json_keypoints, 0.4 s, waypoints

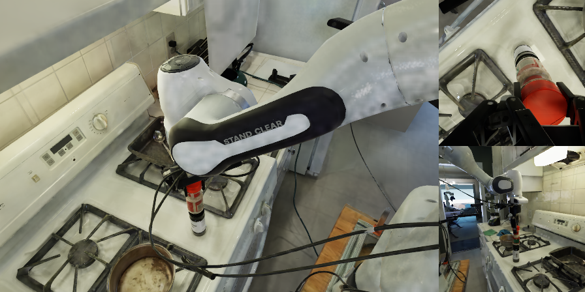R 460 90 204, -1 0 -100, 45 89 0, 44. Camera 155 390 777, 42 -57 -71, -80 -60 0
{"arm": {"points": [460.3, 89.0, 323.7, 445.1, 60.9, 203.7, 474.0, 118.1, 203.7]}}

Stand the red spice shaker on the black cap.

{"arm": {"points": [454.0, 90.8, 318.0, 448.3, 80.4, 198.0, 459.9, 102.0, 198.1]}}
